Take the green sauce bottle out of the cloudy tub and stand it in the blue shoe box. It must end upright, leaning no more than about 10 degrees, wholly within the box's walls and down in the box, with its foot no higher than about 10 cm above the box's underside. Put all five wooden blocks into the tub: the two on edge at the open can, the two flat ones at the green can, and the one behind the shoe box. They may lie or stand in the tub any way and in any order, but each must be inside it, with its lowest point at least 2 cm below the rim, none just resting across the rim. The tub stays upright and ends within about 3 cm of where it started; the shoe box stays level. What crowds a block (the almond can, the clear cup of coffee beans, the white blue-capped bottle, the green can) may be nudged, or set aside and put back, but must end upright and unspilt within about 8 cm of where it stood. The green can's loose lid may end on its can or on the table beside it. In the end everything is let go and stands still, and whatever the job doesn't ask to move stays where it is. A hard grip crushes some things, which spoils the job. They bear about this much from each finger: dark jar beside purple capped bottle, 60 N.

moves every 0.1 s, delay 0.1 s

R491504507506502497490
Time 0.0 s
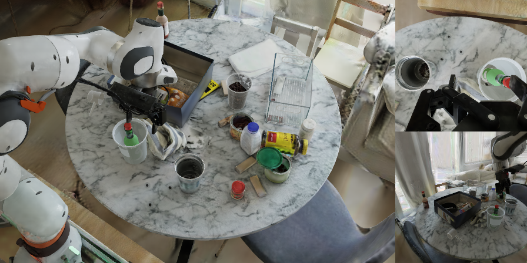C555 R459761436486595470411502546084e400648368

R483508514511505494490
R483507513511505494493
R477506512512506494491
R477504512513506493490
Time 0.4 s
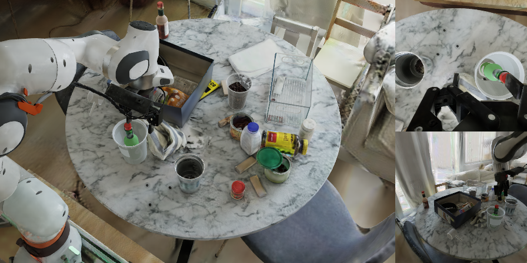C555 R456764439489597477413502549073e398647367

R477503512513506493494
R481501508510505495500
R483501507509504495490
R486501507509504496490
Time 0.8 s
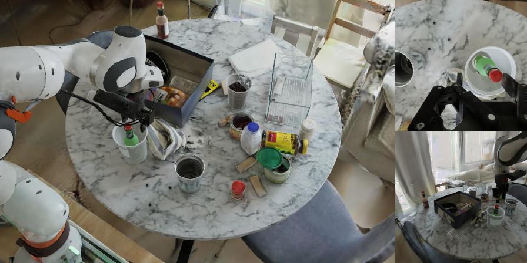C555 R452766442494599486415502552063e394647362

R487501507509504496493
R487501507508504496500
R487500506508504497500
R487500507507504497500
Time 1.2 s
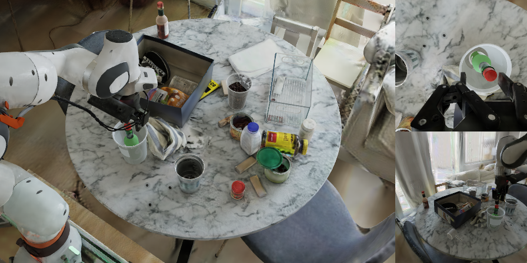C555 R449767444497600494417501555055e392648358

R488500507507503497500
R490499505506503497500
R492499503504502498500
R494498502503502499500
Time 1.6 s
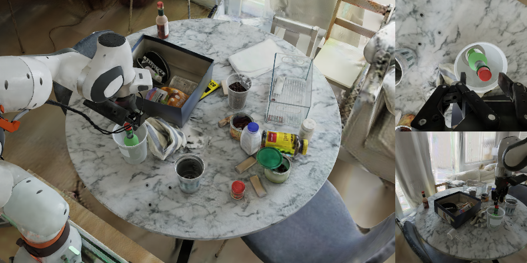C555 R447768445499600497417501556055e390648356

R495497502503501499500
R496497503503501499500
R496497503503501499500
R496498501
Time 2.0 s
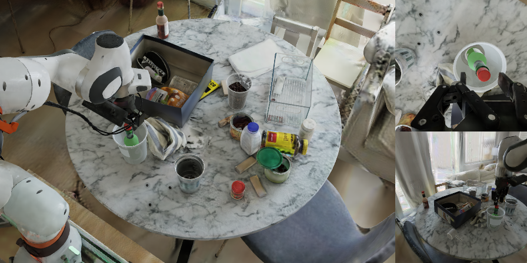C555 R447767446500600499418500557055e390648355

R497498501
R498499500
hold
hold
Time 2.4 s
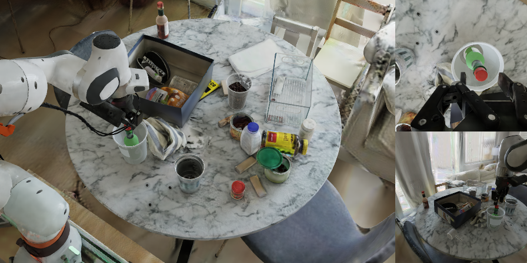C555 R446767446500600500418500557055e389648354

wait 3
R501507501
R501513502
R501521502
R500526503
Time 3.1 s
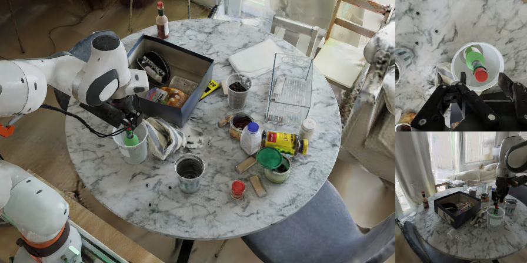C555 R446768446501600501418500557055e389648354

R500527504
R501525504
R501521504
R501518504
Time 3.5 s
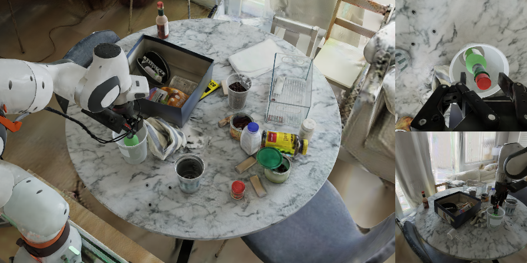C555 R446775446501600501418500557055e391648358

R501512503
R501508503
R501505502
R501503502
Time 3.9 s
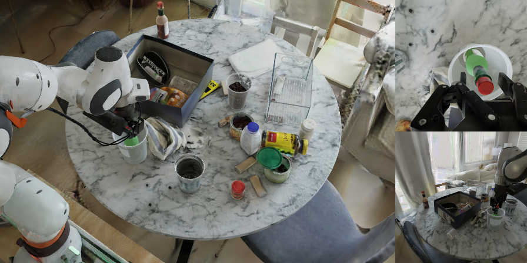C555 R446778447500600501418500557055e393647361

R501502502
R501502502
R501502502499500501460
R501502502499500501460
R501501502499500501460
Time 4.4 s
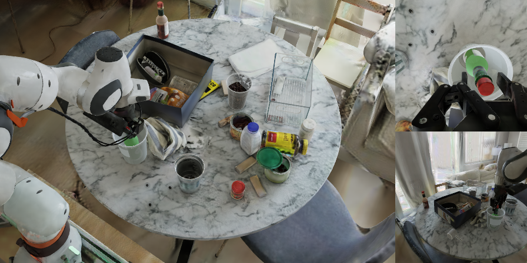C555 R446778446500600500418500557042e393647361

R501500502500500500460
R501499502500500500468
R500499501500500500472
R500499501500500500472
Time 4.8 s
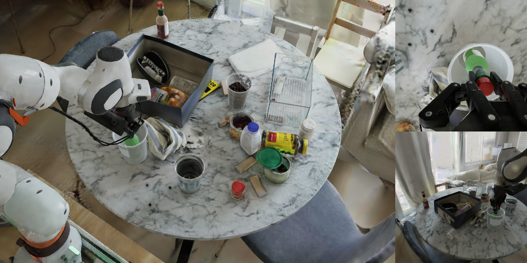C555 R446779447500600500418500557028e394647362

R500499500500500500472
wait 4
R499482499
R499465498
R499441498
R498422497
R497409496
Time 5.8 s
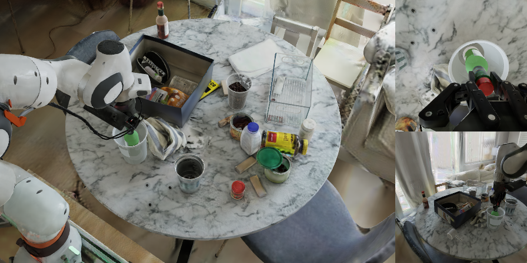C555 R447769448499600499418500557028e391648358

R497405494
R496408501
R496412509
R496440535
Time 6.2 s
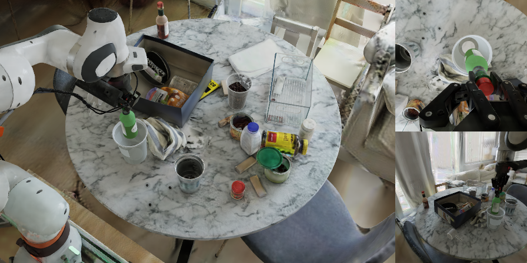C555 R446742450500600501418500557028e386649350

R496466559
R496492578
R497509588496501502490
R500517594496501502490
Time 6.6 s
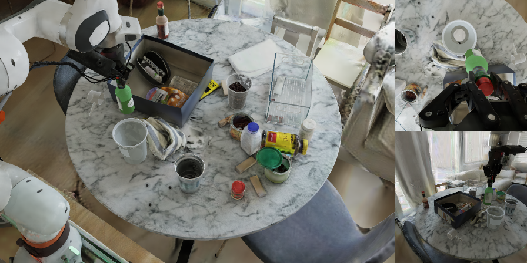C555 R443733467501600502418500557028e390648358

R504518598498501502490
R506515596
R508512592
R509508580
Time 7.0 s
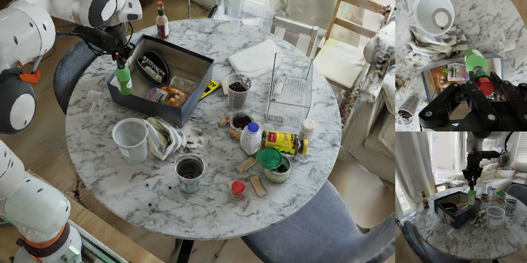C555 R440739493498600501418498557028e401650380

R510506570
R510503556498500497490
R510501545498500497490
R511497527497500497490
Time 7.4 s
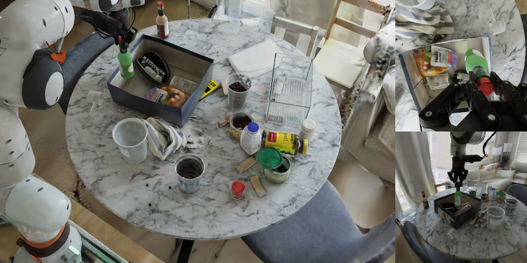C555 R440743511498600502418497557028e407654395

R511495513498501498490
R511493503498501498490
R511492497498501497490
R510492495497500497490
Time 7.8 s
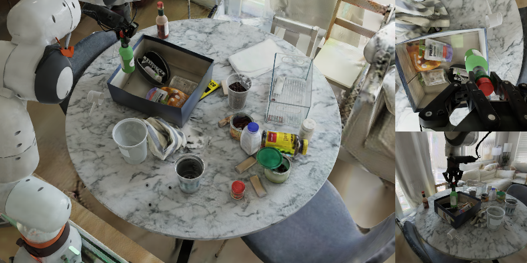C555 R440744517497600502418497557028e410658401

R510493494497500497490
R508495496
R506498498
R504500499
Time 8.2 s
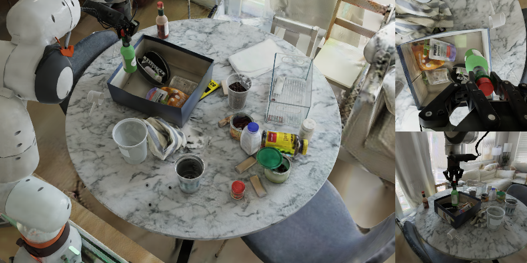C555 R442741516500600500418500557028e410658401

R503501499
R502501500
hold
hold
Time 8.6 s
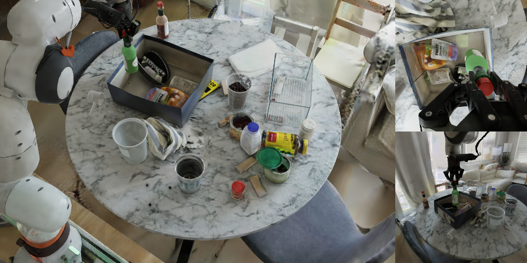C555 R443742516500600499418500558028e410658401

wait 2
R499515500
R499530499
R499536499
R499545501
R500549501
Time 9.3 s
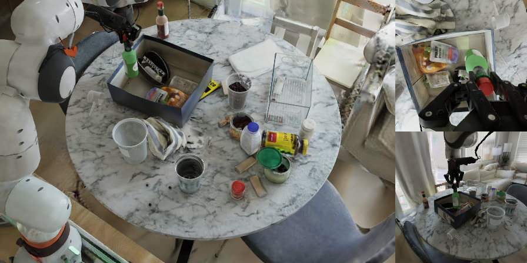C555 R442750516499600497418501557028e411659403

R500543501503500499490
R500544500503500499490
R501542500503501499490
R501539499503501499490
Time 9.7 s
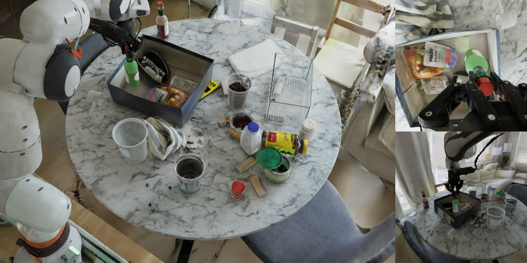C555 R442763516499600497418501557028e412661406

R501528499503501499490
R501524499503501499490
R501520500503501499490
R501518499503501498490
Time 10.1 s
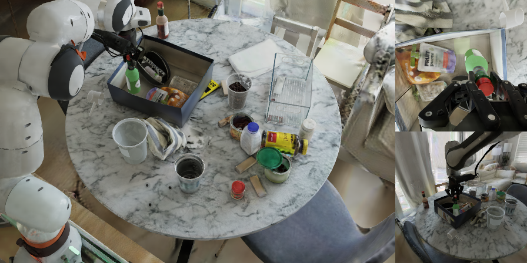C555 R442770516498600497418500557028e413663408

R501517499503500498490
R501516499
R500514499
R500513499
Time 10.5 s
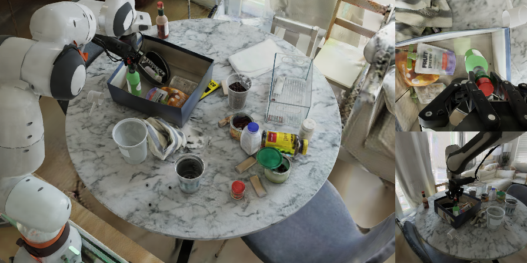C555 R442775516499600498418500557028e414664409

R500512499
R501512499
R501510499
R501507499
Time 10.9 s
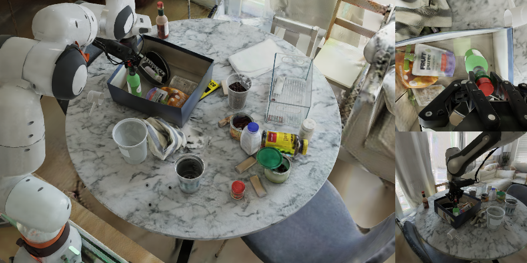C555 R442778516499600498418500557028e414664410

R500504499
R500503499
R500502499
R500502498
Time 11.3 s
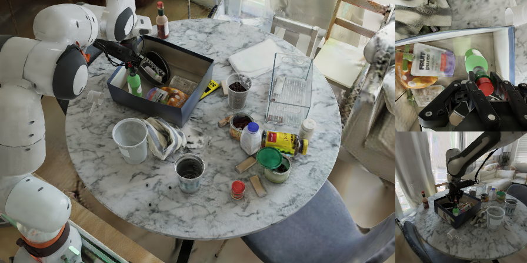C555 R442779516499600499418500557028e415665410

R499501497
R499501496
R499501497
R500501497
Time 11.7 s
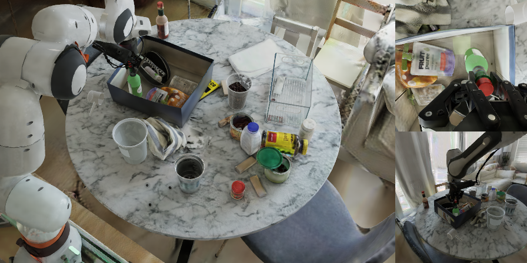C555 R442779516500600501418500557028e414664410

R500501498
R500501498
R500500498
R500500498
R500500498
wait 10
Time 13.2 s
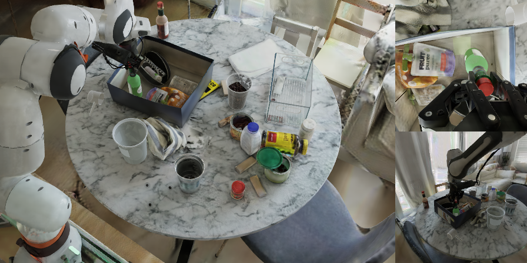C555 R442779516500600500418500557028e414664409

hold
hold
hold
R500500501500500500518
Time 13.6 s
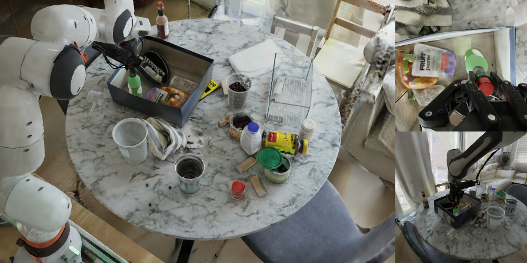C555 R442779516500600500418500557028e414664409

R500500501500500500518
R500500501500500500518
R500500502500500500511
R500500503
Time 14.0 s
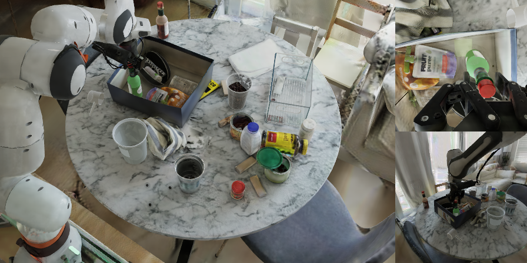C555 R442779515500600499418501557046e414664409

R500499504
R500499504
R500499504
R500499504
R499500503
R499500503
R499501502
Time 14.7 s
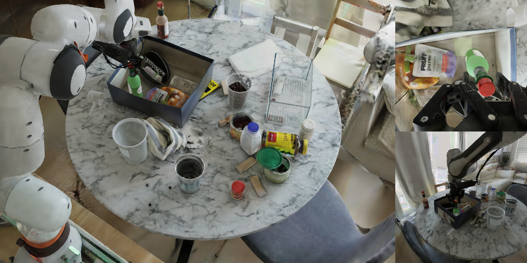C555 R442779515500600500418500557046e414664409

R499489500
R499477498
R506462493501501500500
R512450487502502499500
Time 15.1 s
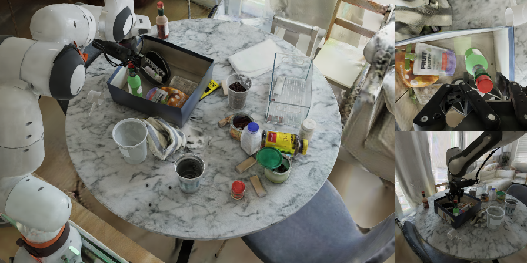C555 R443776516501600500418501557046e413663408

R530454473505505497500
R547463459508508496500
R561479447509509495496
R569491442511510494500
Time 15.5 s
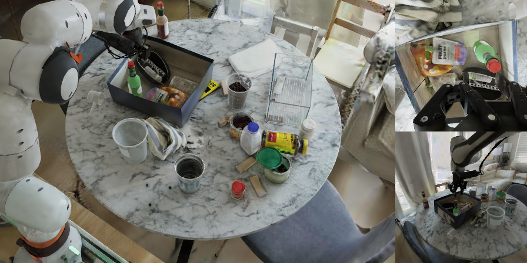C555 R452763511505600503422502562046e412658401

R570499440513509493495
R568502440514509493500
R565502439514509492500
R564500439514509492500
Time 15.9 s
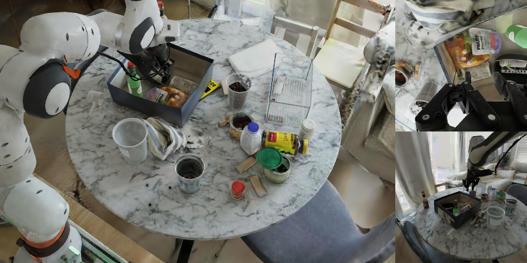C555 R479762494514598514431500572040e412654390

R563501441514509492500
R562502444513508492500
R558512452512507493495
R555522460512507494495
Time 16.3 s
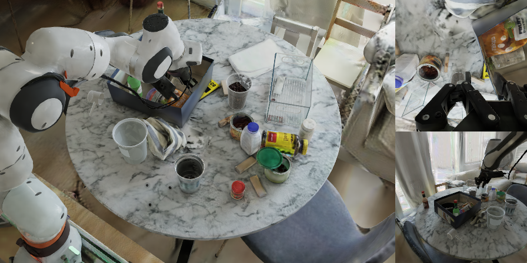C555 R500763478524594522438497579038e414652385

R546535474510505495500
R541546485507504495500
R532554497505502496500
R527557505504501497500
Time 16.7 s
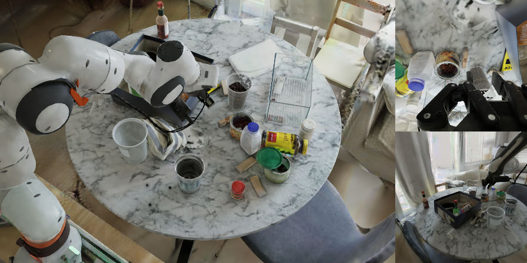C555 R511771471529592527442494582035e418654386

R523556510503500498500
R522553514502499498500
R521549514502499498500
R521546514502500498500
